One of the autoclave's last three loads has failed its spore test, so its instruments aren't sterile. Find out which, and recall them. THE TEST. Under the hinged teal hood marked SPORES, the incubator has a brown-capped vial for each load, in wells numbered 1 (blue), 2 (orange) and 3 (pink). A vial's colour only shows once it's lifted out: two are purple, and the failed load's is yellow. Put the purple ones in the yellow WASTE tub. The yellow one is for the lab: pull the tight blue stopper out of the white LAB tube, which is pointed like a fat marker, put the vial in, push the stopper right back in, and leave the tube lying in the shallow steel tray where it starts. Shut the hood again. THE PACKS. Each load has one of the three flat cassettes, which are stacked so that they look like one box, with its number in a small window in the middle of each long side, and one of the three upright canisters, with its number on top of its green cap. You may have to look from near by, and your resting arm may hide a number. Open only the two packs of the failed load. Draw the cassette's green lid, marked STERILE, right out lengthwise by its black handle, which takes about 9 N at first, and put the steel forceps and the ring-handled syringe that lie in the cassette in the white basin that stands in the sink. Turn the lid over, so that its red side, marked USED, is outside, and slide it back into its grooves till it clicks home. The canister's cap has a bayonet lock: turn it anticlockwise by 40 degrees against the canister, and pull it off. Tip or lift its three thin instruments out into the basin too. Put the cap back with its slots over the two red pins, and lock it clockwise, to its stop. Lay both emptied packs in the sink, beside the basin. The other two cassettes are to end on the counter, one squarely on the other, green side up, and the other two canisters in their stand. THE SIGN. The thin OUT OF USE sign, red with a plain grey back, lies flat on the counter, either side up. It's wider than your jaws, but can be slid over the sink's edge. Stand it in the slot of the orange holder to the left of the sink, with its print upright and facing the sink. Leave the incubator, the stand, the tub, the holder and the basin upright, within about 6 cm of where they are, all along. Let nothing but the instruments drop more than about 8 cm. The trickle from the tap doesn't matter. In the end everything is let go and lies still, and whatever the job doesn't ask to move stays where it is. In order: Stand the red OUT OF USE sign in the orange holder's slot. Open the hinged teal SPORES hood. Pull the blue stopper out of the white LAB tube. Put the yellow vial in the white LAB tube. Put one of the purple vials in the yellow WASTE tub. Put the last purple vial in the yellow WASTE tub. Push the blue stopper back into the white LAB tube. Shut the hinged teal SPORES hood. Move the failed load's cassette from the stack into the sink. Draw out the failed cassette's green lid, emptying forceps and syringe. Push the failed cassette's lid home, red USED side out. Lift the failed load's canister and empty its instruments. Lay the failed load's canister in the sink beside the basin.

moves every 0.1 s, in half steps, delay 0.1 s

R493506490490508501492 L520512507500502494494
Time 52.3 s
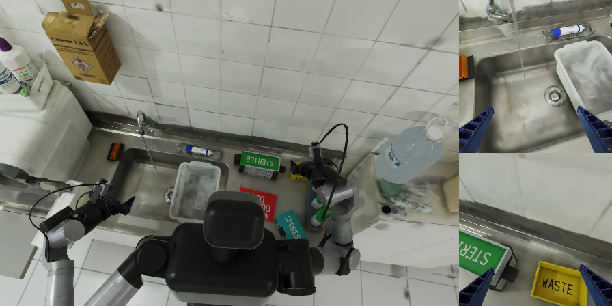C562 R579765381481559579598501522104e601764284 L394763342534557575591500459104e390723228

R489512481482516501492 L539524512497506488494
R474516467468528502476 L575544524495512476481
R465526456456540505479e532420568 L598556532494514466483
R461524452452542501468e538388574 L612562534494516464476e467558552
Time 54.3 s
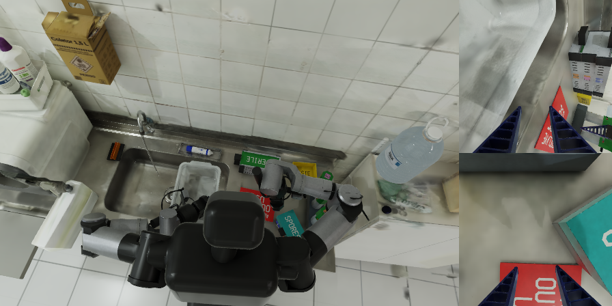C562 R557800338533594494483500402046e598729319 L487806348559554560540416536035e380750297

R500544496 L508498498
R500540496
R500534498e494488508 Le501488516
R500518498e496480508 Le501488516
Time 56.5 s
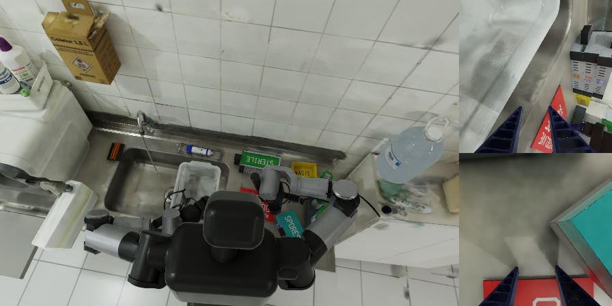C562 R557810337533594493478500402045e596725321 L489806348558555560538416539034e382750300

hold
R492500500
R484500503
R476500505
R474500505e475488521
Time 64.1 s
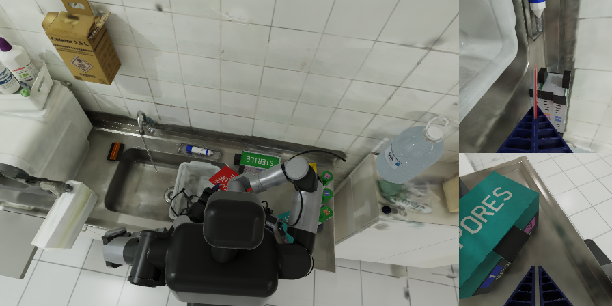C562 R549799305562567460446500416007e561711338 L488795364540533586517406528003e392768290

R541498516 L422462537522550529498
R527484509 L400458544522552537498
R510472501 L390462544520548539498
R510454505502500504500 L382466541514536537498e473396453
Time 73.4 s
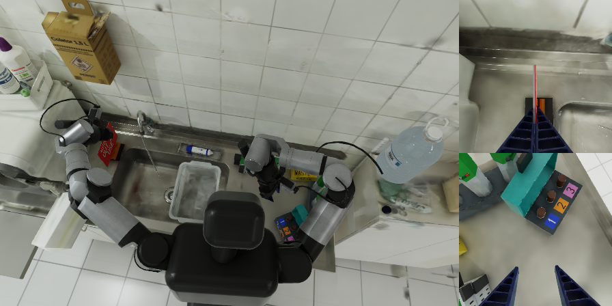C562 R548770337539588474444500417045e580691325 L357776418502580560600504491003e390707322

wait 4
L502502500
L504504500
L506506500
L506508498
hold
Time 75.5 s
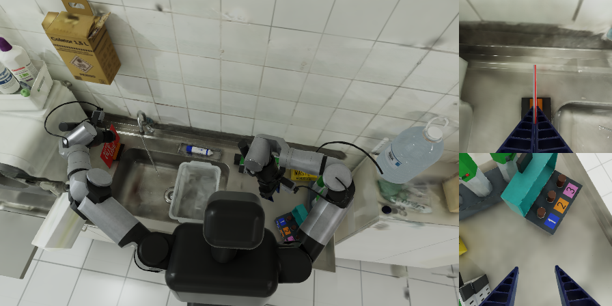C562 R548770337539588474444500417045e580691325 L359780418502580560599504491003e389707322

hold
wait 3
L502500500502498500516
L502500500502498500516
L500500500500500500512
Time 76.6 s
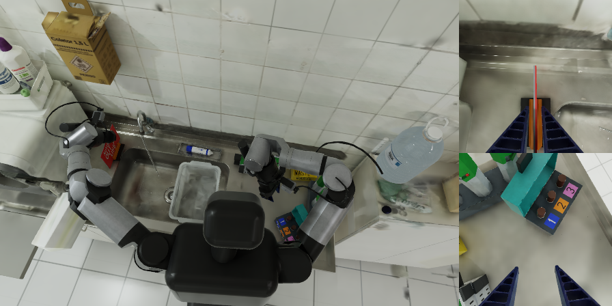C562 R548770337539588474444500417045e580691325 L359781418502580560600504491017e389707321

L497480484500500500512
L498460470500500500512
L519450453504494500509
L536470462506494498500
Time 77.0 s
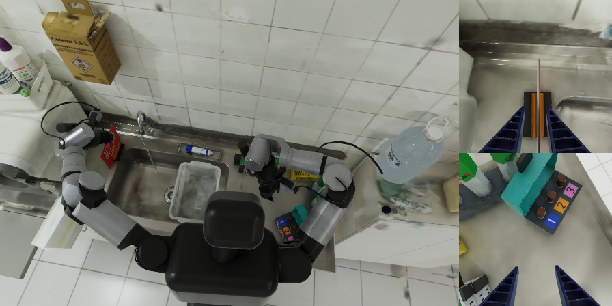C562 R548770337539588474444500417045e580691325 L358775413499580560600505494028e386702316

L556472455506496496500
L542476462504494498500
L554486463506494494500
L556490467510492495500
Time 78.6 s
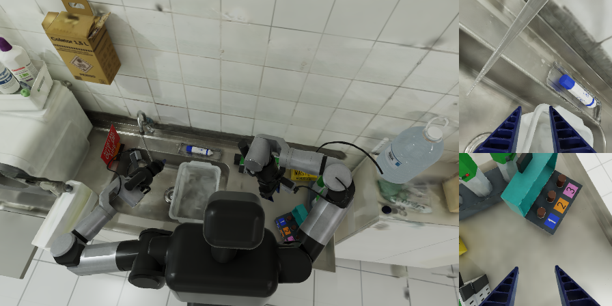C562 R548770337539588474444500417045e580691325 L424792389523562575576441526035e374739283

L589498555448466473500e565548657
L585502553444464473500e587538655
L585500553444464473500
L581500553444464473500
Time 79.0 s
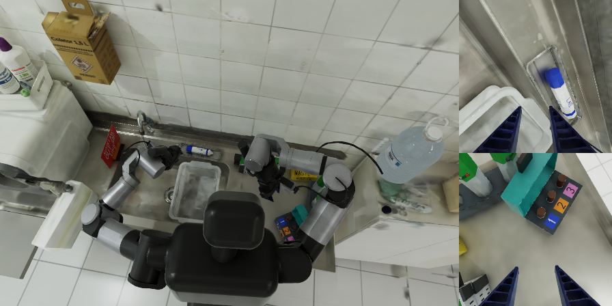C562 R548770337539588474444500417045e580691325 L443794399523583550551446567035e388748312

L569502544451468477505
L556502537459472480505
L540504526469480486500
L529502518477484489500
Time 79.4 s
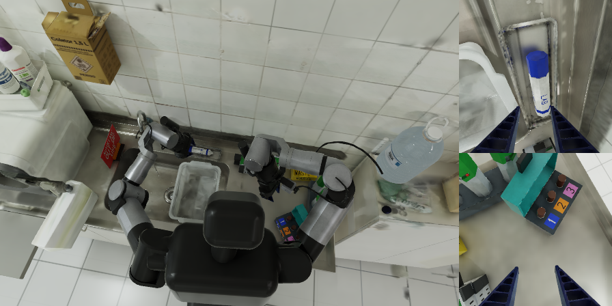C562 R548770337539588474444500417045e580691325 L458795407529592526526466590039e407746332

L513502509488492495500
hold
L496502498
hold
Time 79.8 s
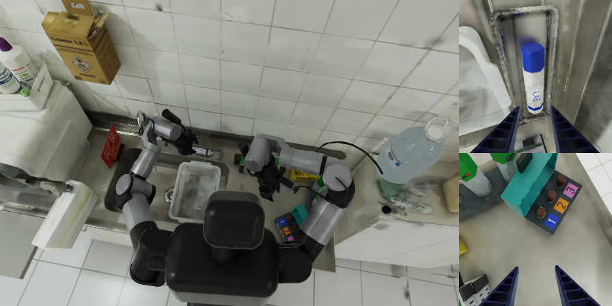C562 R548770337539588474444500417045e580691325 L460795409531593521521472594040e413744336

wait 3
L508520504496498502500
L518538507494498502500
L525544509
L517544511496500500500
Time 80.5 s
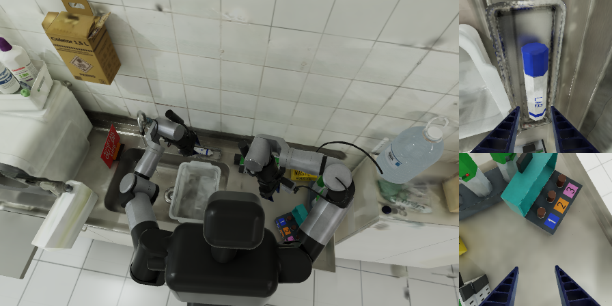C562 R548770337539588474444500417045e580691325 L463800409530594519520475595040e416744337

L513538509
L510530507
L506516504502500500475
L504506502502500500475
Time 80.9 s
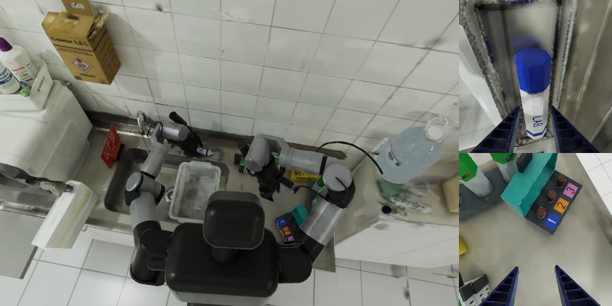C562 R548770337539588474444500417045e580691325 L465807411530594517521476595035e420745338

L500502502500500500485
L498500502500498500487
L500500500500498500487
L500502500500500500487
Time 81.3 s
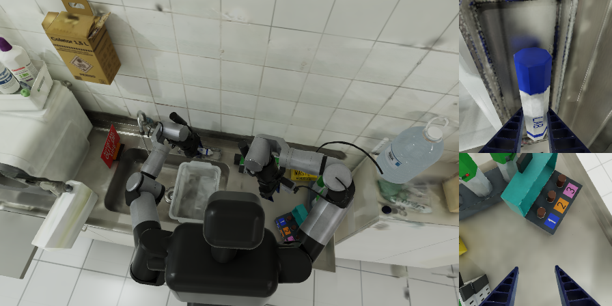C562 R548770337539588474444500417045e580691325 L465807411530594517520476595028e421746338

hold
hold
hold
hold
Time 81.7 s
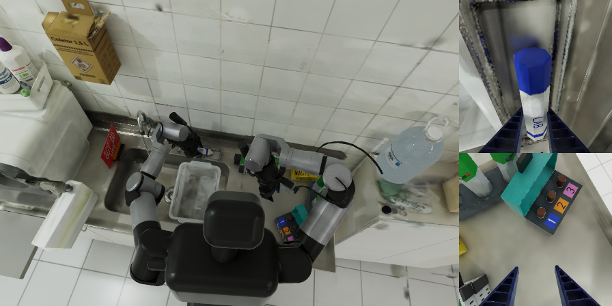C562 R548770337539588474444500417045e580691325 L465807411530594518520476595028e420746338

R494498508500486502500 L500478494
R491496515502474504500 L499454486
R482490527504452508500 L511434479516520501490
R472488536505434512500 L524430471532540502490
R466486538505426512500 L536450466542554502490
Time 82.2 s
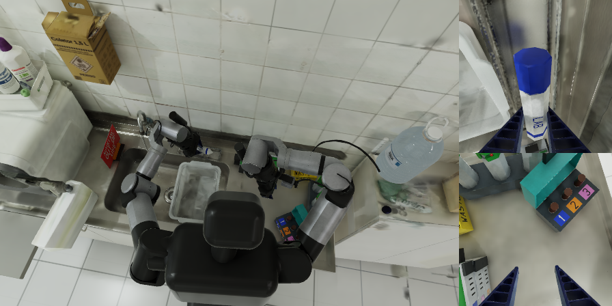C562 R545769342540590486468499405045e579690326 L466798407531593521529470591028e415746336

R468486540507424512500 L542470468548562501490
R466486540507424514500 L544480465548564501490
R468484538505426514500 L542476466550562501490
R466488536507426510500 L542476466550562501490
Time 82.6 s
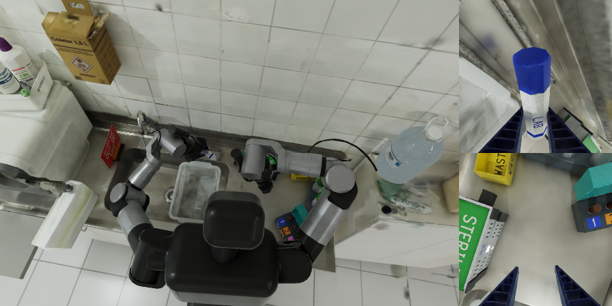C562 R538765350533594511525503403045e580689325 L474792401543583536563444554028e405751328

R464490534510426507500 L542478466548562501490
R460492530512426501500 L542478466548562501490e482524469
R460494528514426499500e512522505 L542478466548562501490e488524473
R453500523516426495500e510526507 L546480463550558501490
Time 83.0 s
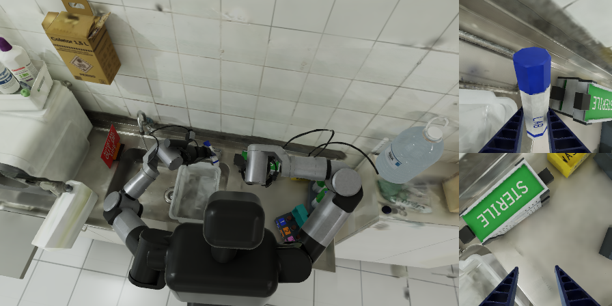C562 R530763358517593533573510432045e583690323 L483788394560570540577436497028e399755321

R451504519518426493500 L546482463552556501490
R449504517520426491500 L548492457558550503490
R451504517520428491500 L550500455564544502490
R451504515522428491500 L555512445566536502490
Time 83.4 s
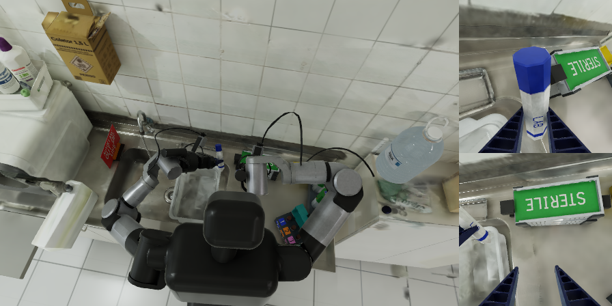C562 R520763363499587550598511483045e585694324 L493786387574554540566452443028e397760314

R453504515522430491500e522532499 L557516445570528498490
R461504510516442491500e520532501 L555518443562524496490e510556427
R469504510512454495500 L545518451552518497490e513544439
R478500509510466497500 L530510468534512496490
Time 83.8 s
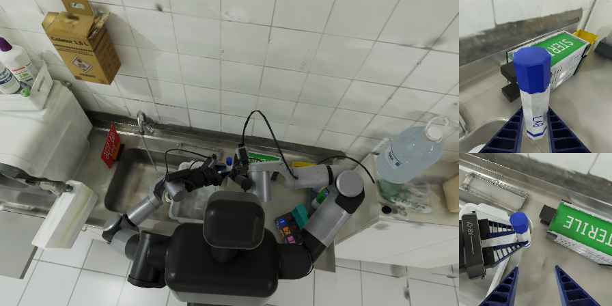C562 R510764366479580557595503531045e588698324 L503789377582533546552489415028e397770302

R486502505508476498500 L519506479520508497490
R492502502504488498500 L508500492510502499490
L502502496
L502496498
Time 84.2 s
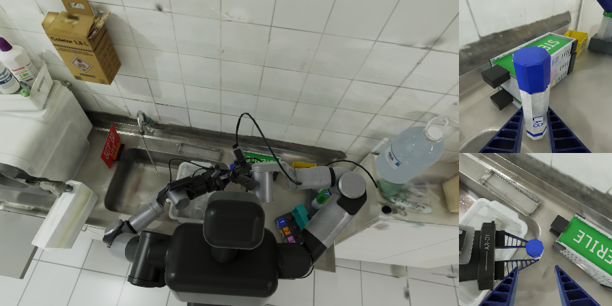C562 R507764367472577557589500545045e590700323 L506791374585526547548500412028e398772297

L502494500
L502494500
L502494500
hold
hold
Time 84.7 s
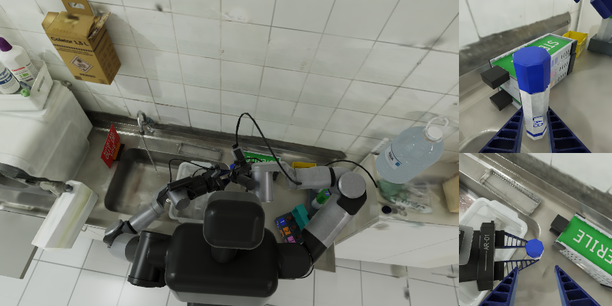C562 R507764367472578556589500545045e590700323 L507790374585526547548500412028e398772297

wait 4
R496512504
R494524508
R491536515
R487540521
R487540523
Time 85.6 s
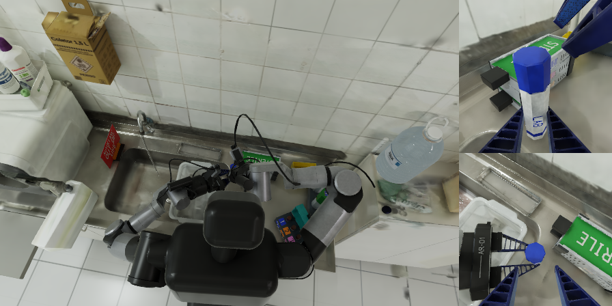C562 R506769369472577557589499545045e588703325 L507790374585526546548500412028e398772297

R489536523
R491526517500500500495
R493518512500500500495
R496508508500500502471
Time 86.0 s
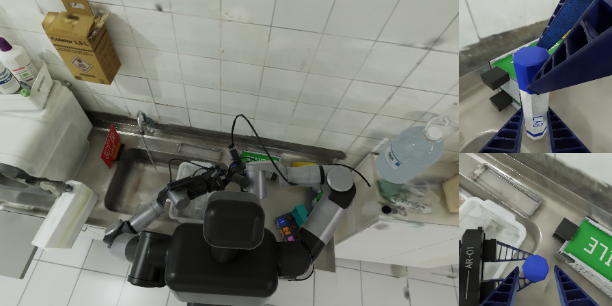C562 R504776373472578556589499545042e585707328 L507790374585526546548500412028e398772297

R500502502500500502473
R500500502500500500485
R500498502500500500487
R500498502500500500487
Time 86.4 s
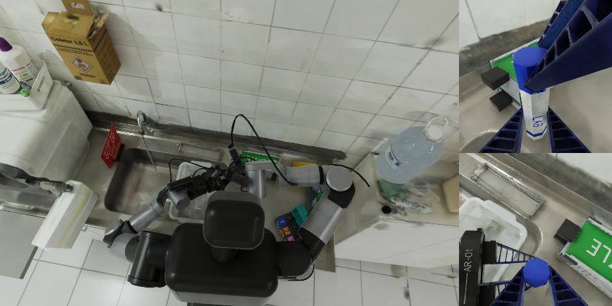C562 R503776374472578556589500546028e585708329 L507790374585526546548500412028e398772297

R502498502500500500487
hold
R500490502
R500482502
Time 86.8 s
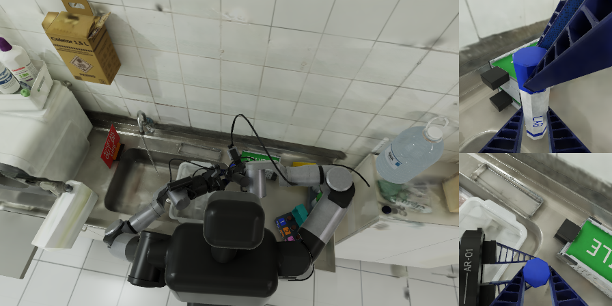C562 R503776374472578556589500546028e585707328 L507790374585526546548500412028e398772297

R500472502
R498464502 L496506500
R498460504 L496506500
R498462502
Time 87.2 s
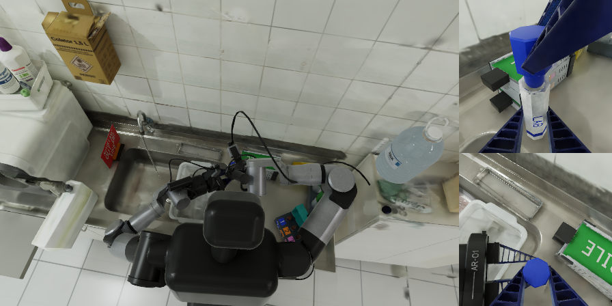C562 R503771374472578556589500545028e585705328 L507790374585525547548500412028e398772297

R498468502
R498474502
R500486502
R500494500
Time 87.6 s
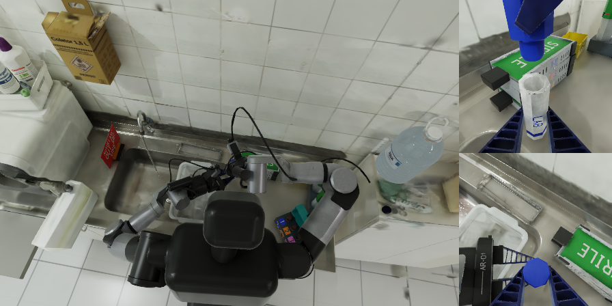C562 R503765374472578556589500545028e585702327 L507790374585526546548500412028e398772297

hold
hold
R512506495498512500490
R524514493496526498490
R545530483494546494490
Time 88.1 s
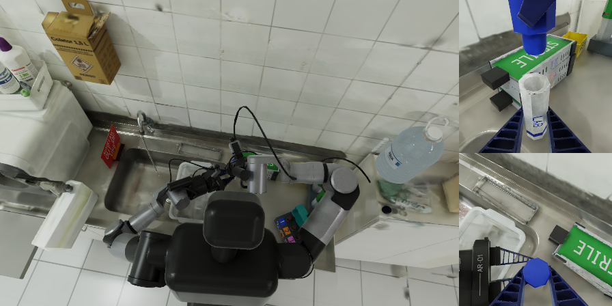C562 R506766374476578557592501538028e584702327 L507790374585526546548500412028e398772297

R563540476490562493490
R569544474487568491490
R571544476488570493490
R575544476490572493490e469520520
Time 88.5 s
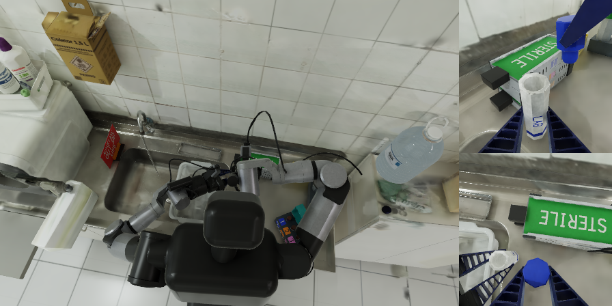C562 R519774370507583555600498492028e578702331 L507790374585526546548500412028e398772297

R577546476490574493490
R576548470496574492490
R580550467504574492490
R582552461510570491490e492508504
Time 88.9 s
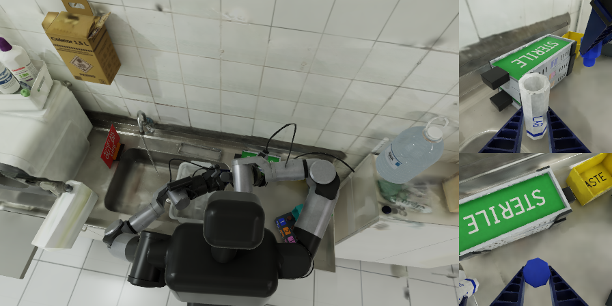C562 R535783364537584539579493440028e573707334 L507790374585526546548500412028e398772297

R584552459514570491490e494504502
R570542466516558491490
R558540469514548491490
R535542480508528496490
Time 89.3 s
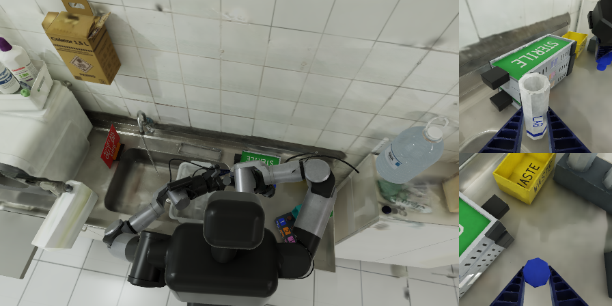C562 R551792357557578525542498409028e572709335 L507790374585526546548500412028e398772297

R517544489502512498490e484500505
R506544496e476492507
R504538502
R502534500
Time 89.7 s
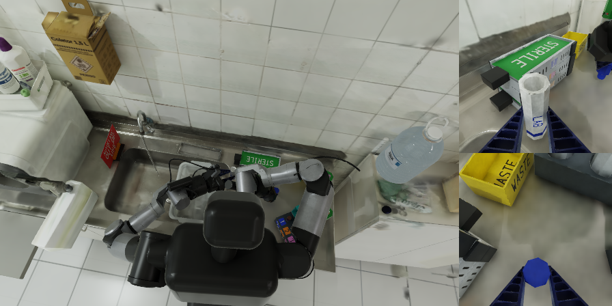C562 R555801355561577521533500405028e570711336 L507790374585526546548500412028e398772297

R500530498
R500518498500500500514
R498512498500500500513
R500506498498500500509e490492503
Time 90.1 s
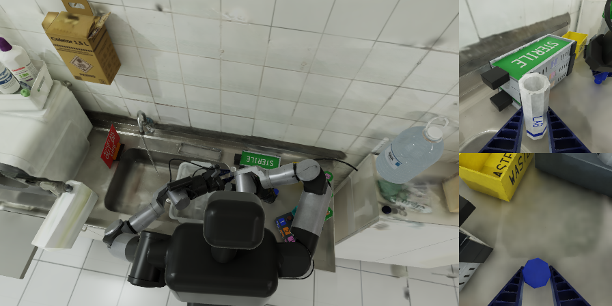C562 R555805355561576521533500405035e569714337 L507790374585526546548500412028e398772297

Re492490500
hold
hold
hold
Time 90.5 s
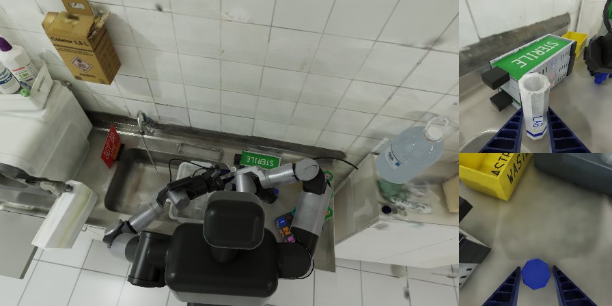C562 R555806355561577520532500405040e569713337 L507790374585526546548500412028e398772297

hold
R498482500
R500462500
R503438488502512502500
R506426472502524502500
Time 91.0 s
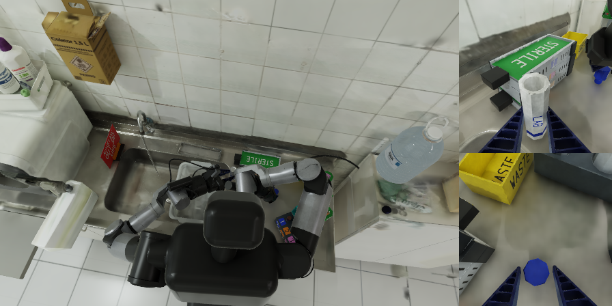C562 R555801354561577519531499405040e569709336 L507790374585526546548500412028e398772297

R508440457502538504500
R509460445500548506500e511454483
R513470439500550506500e513454481
R515468445502552504500
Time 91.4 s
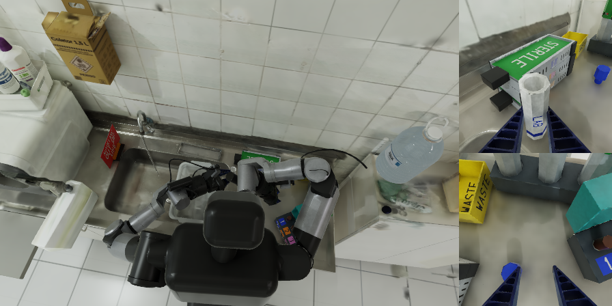C562 R557790344562579501501500400040e573702333 L507790374585526546548500412028e398772297

R515478439500552506500
R513482441502552506500
R511490443500546506493
R509494447500542506493
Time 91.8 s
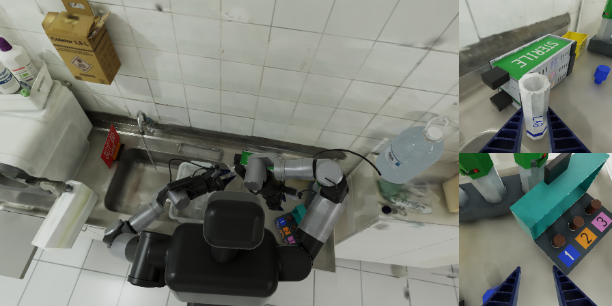C562 R560785331555581479463501407039e580697329 L507790374585526546548500412028e398772297

R506496460500530504493
R505498474500518502500
R501500488500510500500
R500500496
